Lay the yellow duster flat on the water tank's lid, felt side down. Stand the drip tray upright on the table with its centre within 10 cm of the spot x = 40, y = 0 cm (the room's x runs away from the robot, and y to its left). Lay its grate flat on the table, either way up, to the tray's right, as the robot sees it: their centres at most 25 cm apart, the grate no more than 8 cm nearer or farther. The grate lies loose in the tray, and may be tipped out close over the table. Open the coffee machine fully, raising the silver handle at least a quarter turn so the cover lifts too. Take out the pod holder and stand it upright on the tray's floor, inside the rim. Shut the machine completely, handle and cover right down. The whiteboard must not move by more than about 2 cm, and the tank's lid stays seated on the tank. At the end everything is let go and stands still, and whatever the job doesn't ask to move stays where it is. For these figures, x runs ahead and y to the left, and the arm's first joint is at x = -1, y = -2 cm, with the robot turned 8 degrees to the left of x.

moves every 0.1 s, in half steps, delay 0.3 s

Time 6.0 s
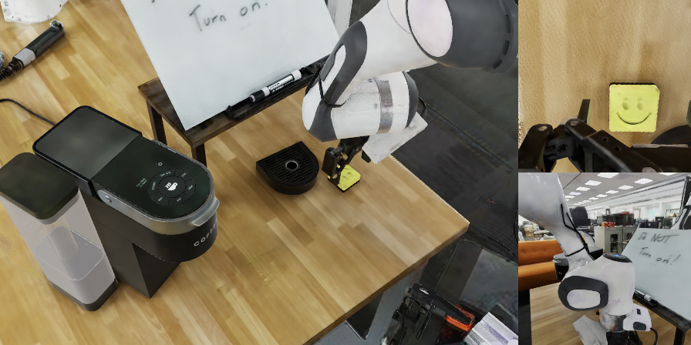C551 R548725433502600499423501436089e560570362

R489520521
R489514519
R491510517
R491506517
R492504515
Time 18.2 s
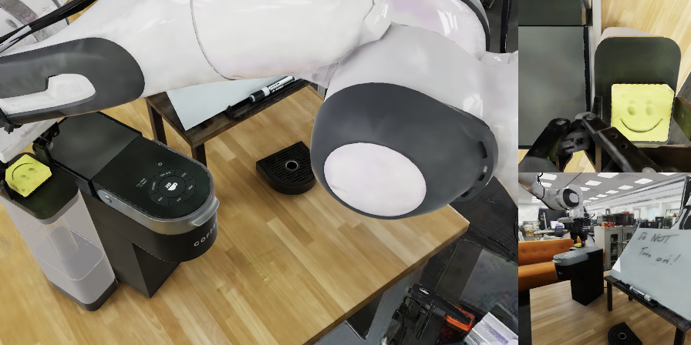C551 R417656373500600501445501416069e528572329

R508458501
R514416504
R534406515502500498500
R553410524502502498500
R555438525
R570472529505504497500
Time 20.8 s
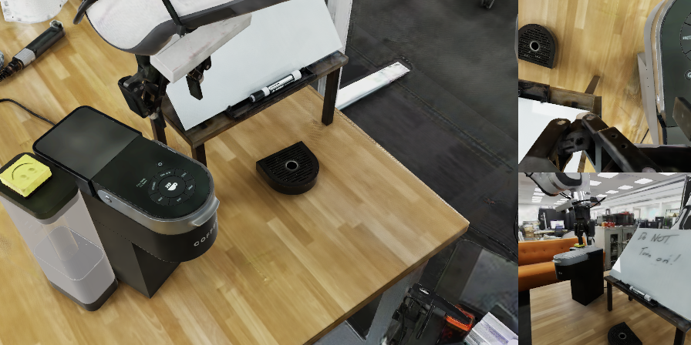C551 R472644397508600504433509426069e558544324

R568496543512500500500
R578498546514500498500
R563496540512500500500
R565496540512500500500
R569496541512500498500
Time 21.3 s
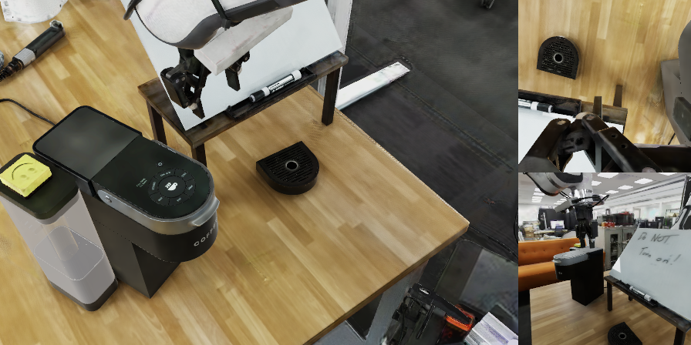C551 R486645403510599506430512429069e564541323

R578496548512500498500
R560496542512500498500
R562496542512500498500
R566496543512500498500
R576496548512500498500
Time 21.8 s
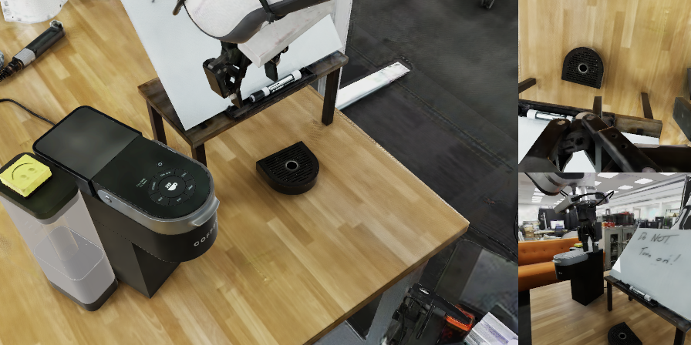C551 R500646409513599508427515433069e570539322

R560494542512498500500
R562498544512498500500
R566500546514500500500
R571504549514500498500
R575514554514502502500
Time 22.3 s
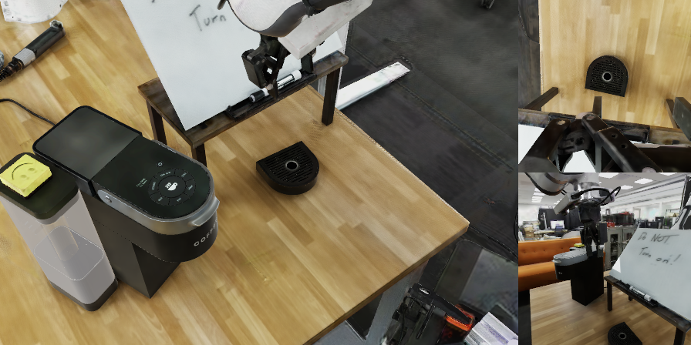C551 R514646415514599510425517436069e574538321

R570524557516504504500
R555524551516504504500
R545538549515506508500
R533552550517506511500
R522550544515504510500
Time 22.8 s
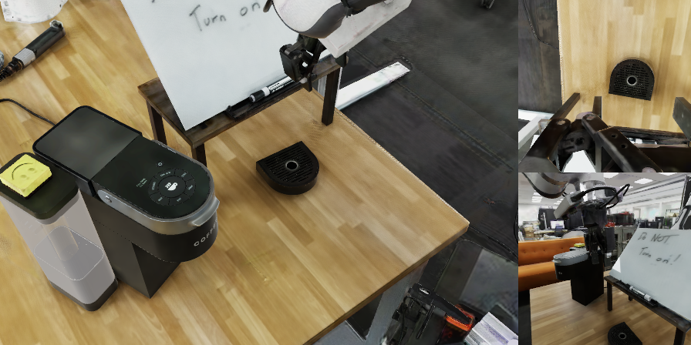C551 R528650423514598513421519441069e578537322

R509564544514508514500
R497576544513510518500
R491580545513510518500
R485588544513510520500
R481592546515510521500
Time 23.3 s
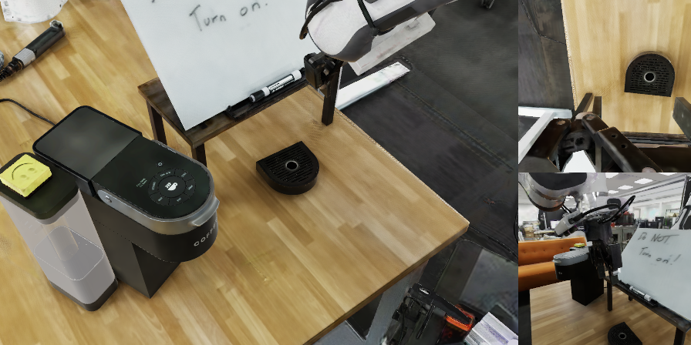C551 R536659428508598518417516447069e578538324

R475596545515510522500
R476576537512506516500
R474576537511506518500
R472578540513506520500
R469586542515508522500
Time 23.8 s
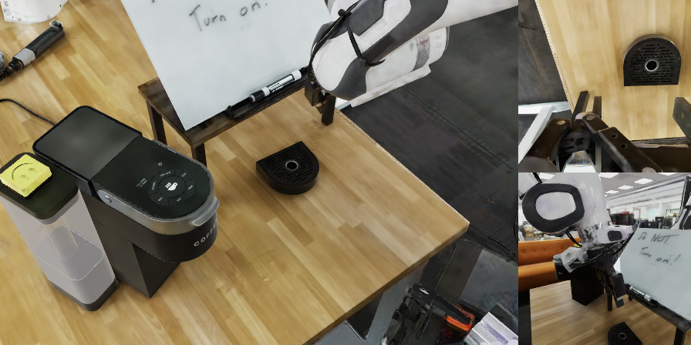C551 R535675433497597524410507457069e573542333

R476572535512506516500
R476576535510504516500
R470578538509504518500
R467584544511504522500
R464592549509504524500
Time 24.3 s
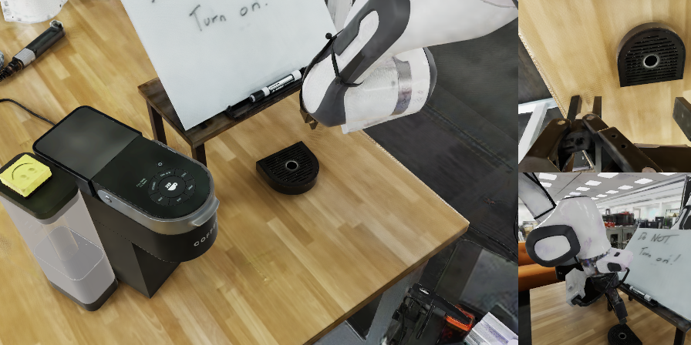C551 R533690436487595529407499463069e570549344

R464598551507502523500
R464596551505502523500
R464572547505500517500
R463560545506498515500
R461550543506496515500
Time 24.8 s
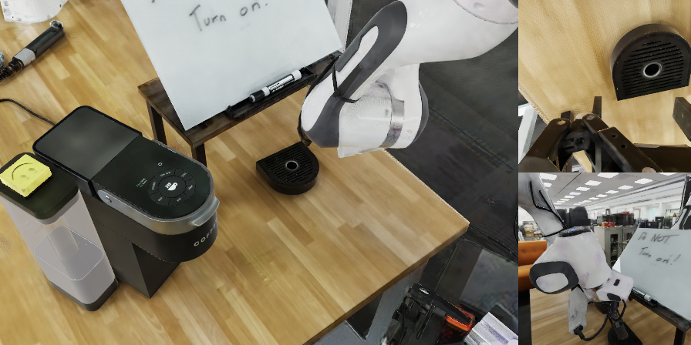C551 R531703437479593531406490466069e575558357

R460542538506494513500
R466538537506494513500
R470532536506494511500
R472526534507496509500
R473522532507496509500
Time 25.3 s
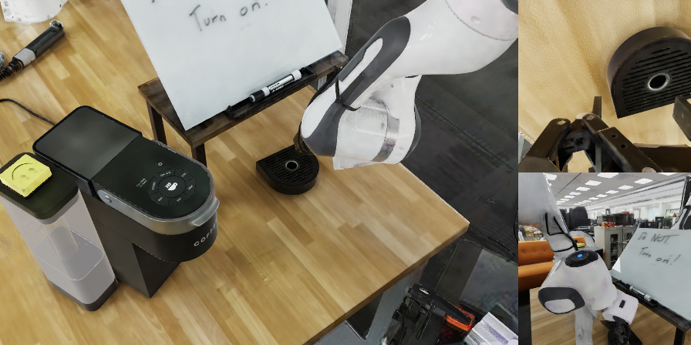C551 R529716440472591529407481467069e582570369

R473520530507496509500
R473520528507494509500
R475520529507496507500
R477514529507496507500
R478508527507496505500
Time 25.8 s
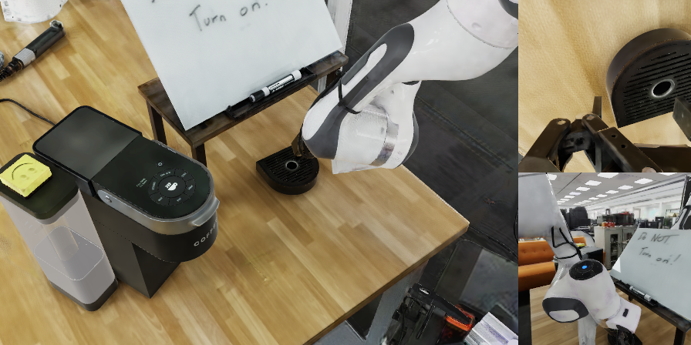C551 R527720441468591528408478467069e585575372

R478502527507496505500
R480500525507496505500
R480500523507496505500
R480500523507496505500
R485502520508498503500
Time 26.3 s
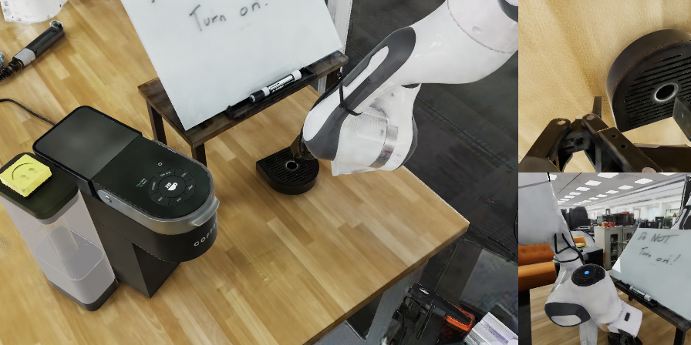C551 R527722442467590527409477467069e586578374

R490504515
R495504507
R498502502
hold
hold
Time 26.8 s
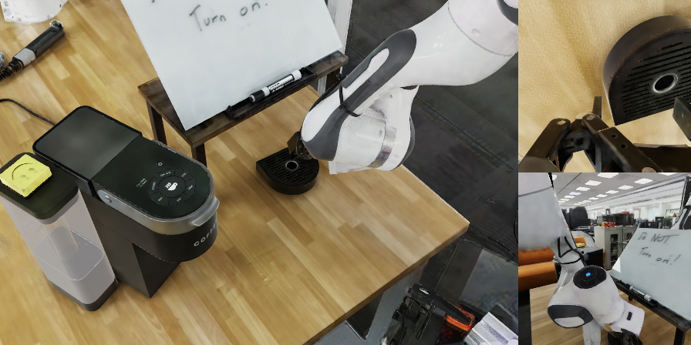C551 R525722445465589530410476464069e587580375

R500496498
R500496498
R500496498
R502496498
R502496498
R502496498
R502496498
R502506498
R502514498
R502520498
R504524501
R504528501
R504532503
R503532505
R501530506
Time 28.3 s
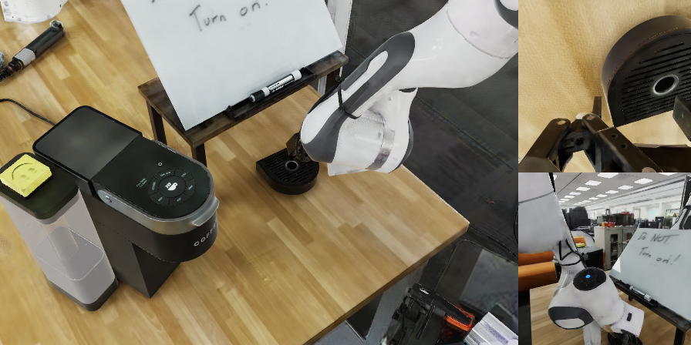C551 R524723445464589530410476464069e587581376

R501528506
R501522506
R501518506
R503516507
R503516507
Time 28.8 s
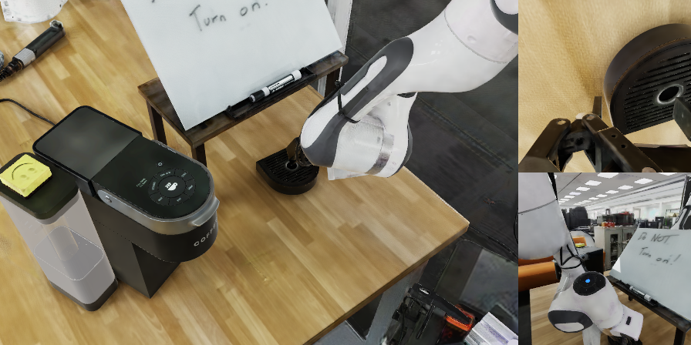C551 R525726444464589529410476464069e587583377

R503516507
R501514506
R499510504
R497506504
hold
hold
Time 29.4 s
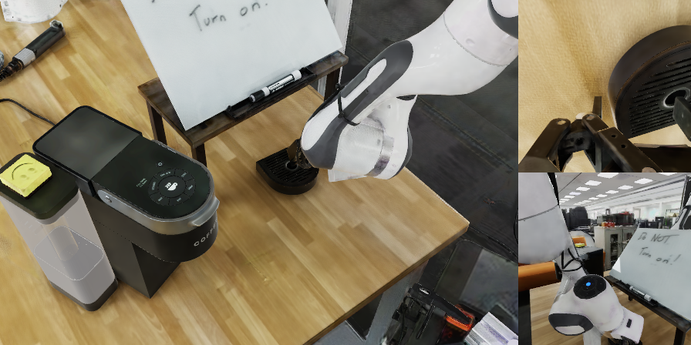C551 R525727445465589530410476464069e587585377

hold
hold
hold
hold
hold
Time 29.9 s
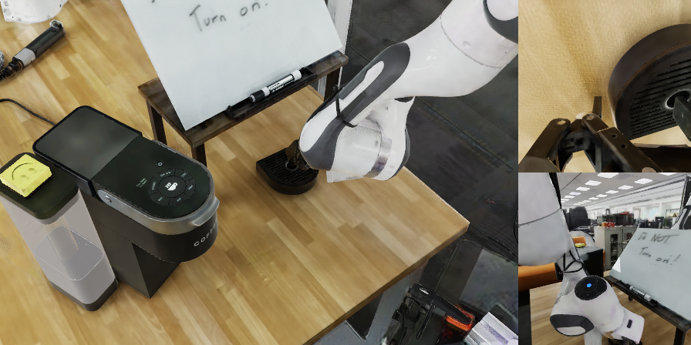C551 R525728445465589530410476464069e586586378

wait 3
R500498498498500500461
R500498498498500500462
R500498498498500500464
R505502495498500500475
R505506493496500499479
R505506493496500499479
R505506493496500499479
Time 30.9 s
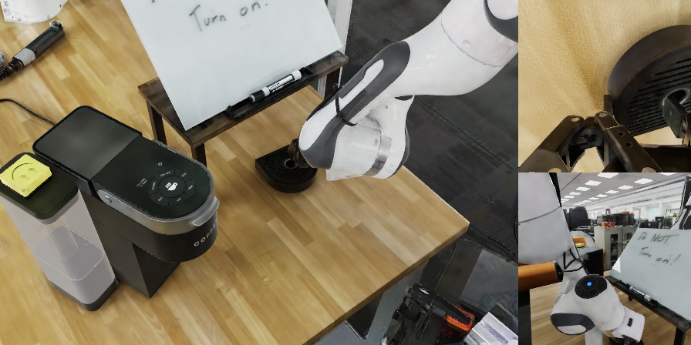C551 R524727446465588531410476464052e586585377

R505506493
R505506493
R503506492
R503504492
R503504494
R503504494
R503504494
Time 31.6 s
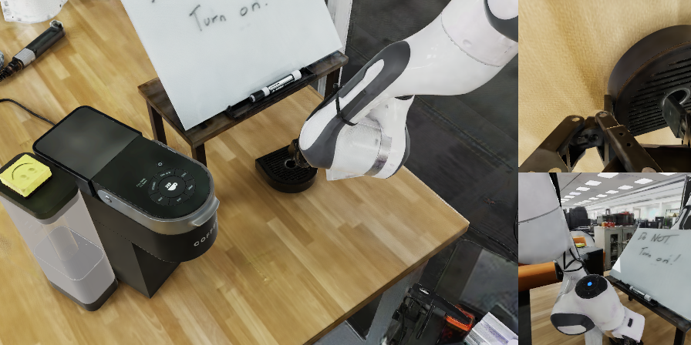C551 R524728446465588530410476464052e586585377

R503504494
R503494496
R503484496
R497474481494506497490
R493462469489514494490
R480454444481524489490
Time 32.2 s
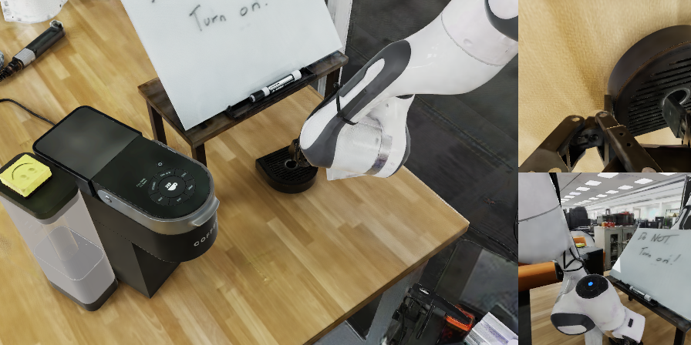C551 R524728446465589530410476464052e587585377

R469446426474532484490
R459442413470534483490
R454442406470536483490
R464450432481528491490
R472454433479528493490
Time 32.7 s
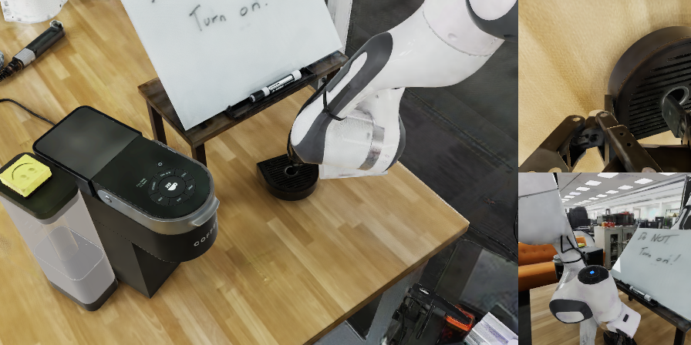C551 R524726438473594521405478478051e577578372

R479462428475530494490
R486470445481526495490
R479468438479526495490
R473468425474530496490
R475470441480524499490
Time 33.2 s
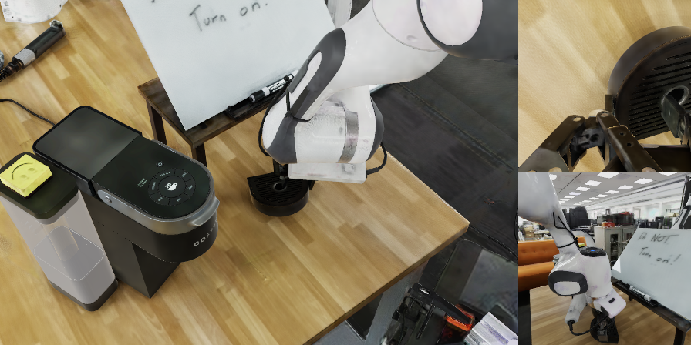C551 R519722422484598506401484499050e560568360

R475468438478526501490
R478470430474528500490
R486470421467532501490
R486470419463534502490
R492470422463536504490
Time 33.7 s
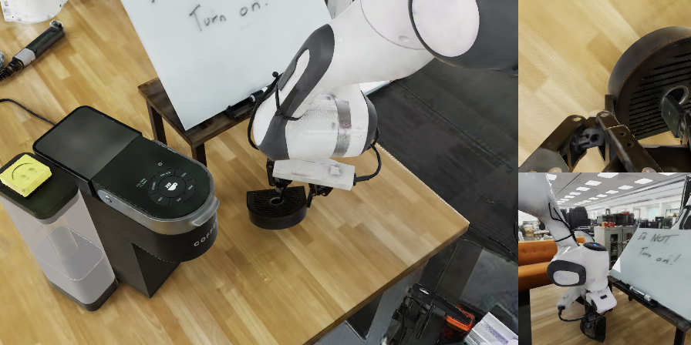C551 R517720410488599491402489517050e557564355

R497472429463536506490
R505474438462536508490
R508476445462536510490
R514478451462536512490
R515480458463538515490
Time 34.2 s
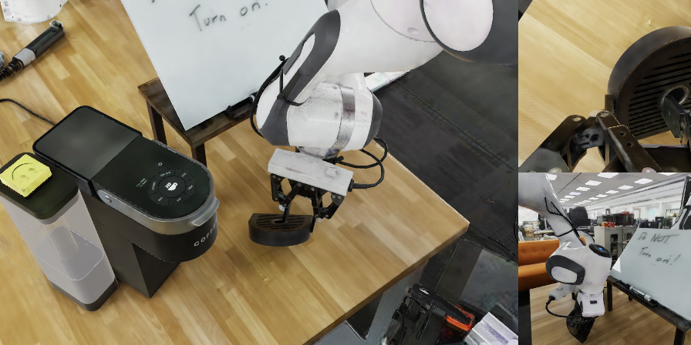C551 R519718394484593468408498538050e559561353

R518490464463538517490
R519500470463536519490
R521510479462536521490
R522520487464534523490
R506520501477524519490
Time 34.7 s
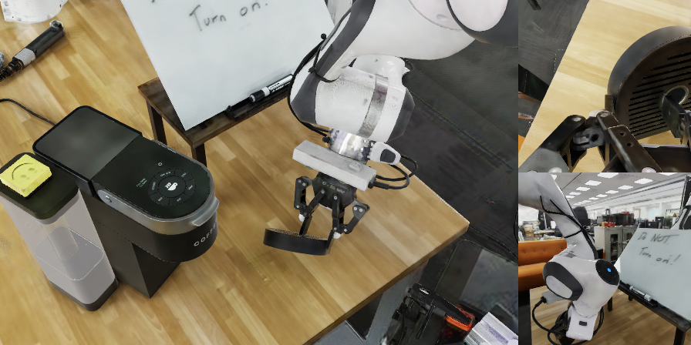C551 R526715384470581449419506558050e566562358

R502522510481522519490
R496520516483520518490
R496520516483518518490
R493520517488514514490
R495522519490514515490
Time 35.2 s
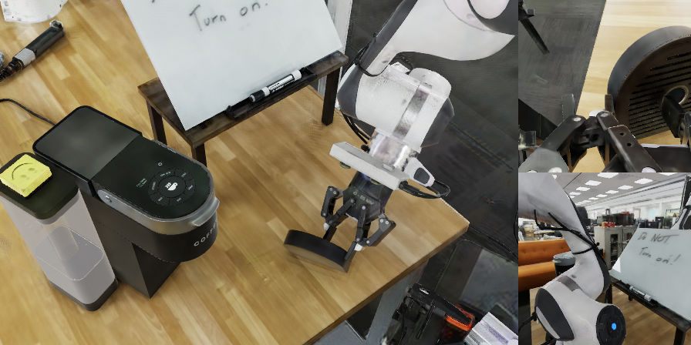C551 R534717380454566441429513569050e574566364

R495522519492514513490
R497524520492514513490
R499524520492514513490
R501526520490514513490
R499524520492512511490
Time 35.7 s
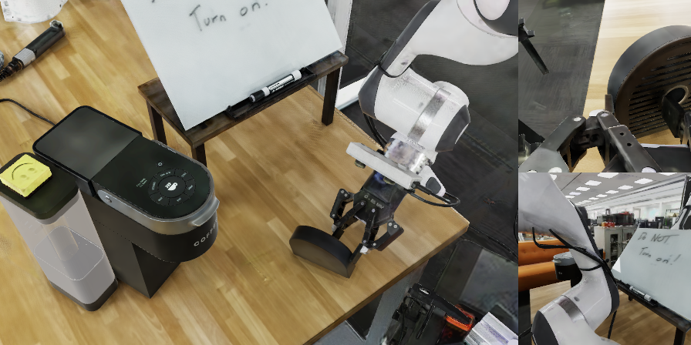C551 R537717379443555439435516574050e579572370

R493522519497508508490
R489520521501506506490
R485518520503504505490
R483518520
R483518520
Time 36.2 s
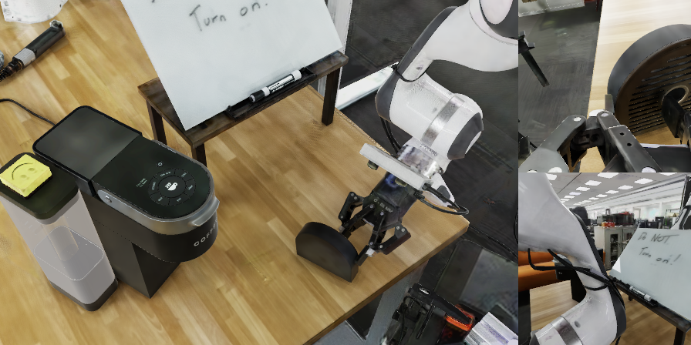C551 R539718379437547439439518577050e583576373

R485516516
R488514510
R491510505
R495506503
R500504502
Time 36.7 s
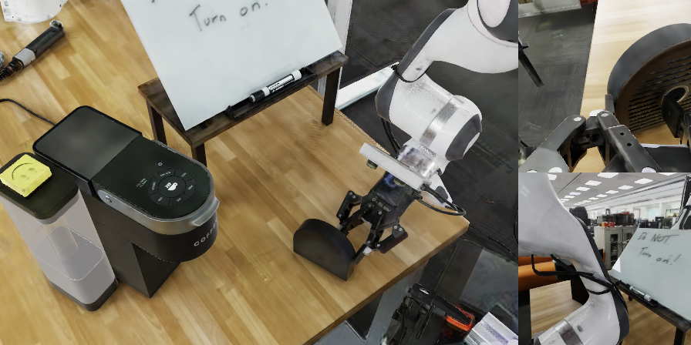C551 R538720381435547440440517578050e583578374

R502500500502500498489
hold
R502496500
R502496498
R502494498
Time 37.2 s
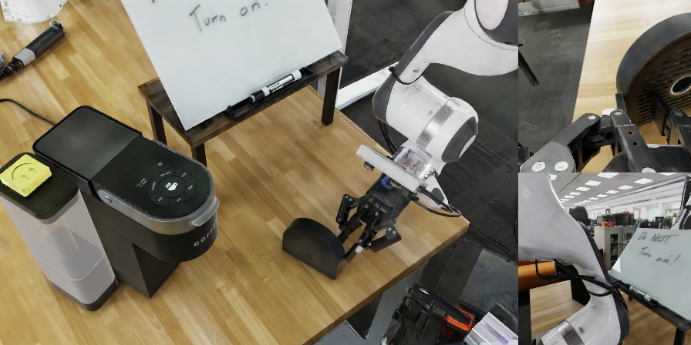C551 R537721382435547440440516578031e583579374

R502494498
R502494498
R502494498
R502494498500500498530
R503494496500500498530
R503496496500500498527
R503496494500500498517
R503498494498500500507
